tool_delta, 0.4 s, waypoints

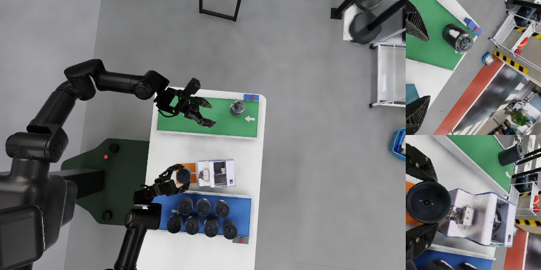R -84 1172 -97, 66 70 29, 35 5 -93, 69. L 56 1083 166, 82 54 -20, 17 -56 -81, 94. Camera 1283, -1 100 8, 100 1 0

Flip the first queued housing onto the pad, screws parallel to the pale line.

R479501519499500499459 L517475526514503529499
